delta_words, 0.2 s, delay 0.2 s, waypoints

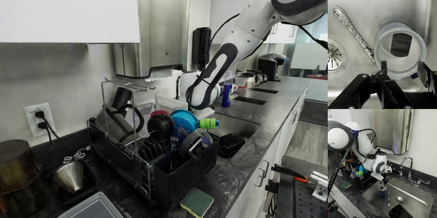R 109 451 758, -1 100 2, -72 1 -70, 47. Camera 448, 0 35 94, 100 1 0

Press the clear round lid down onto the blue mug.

R right 7 up 83 near 9 tipnear 1 open 37
